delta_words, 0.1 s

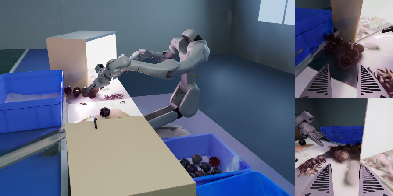R -290 561 2020, -63 34 -69, -74 1 68, 84. L -360 569 1734, -49 61 62, 78 -1 63, 86. Camera 657, 0 34 94, 100 0 0

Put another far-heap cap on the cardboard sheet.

R left 1 down 1 away 6 cw 1 open 2 L left 2 up 2 away 5 tipaway 0 open 1
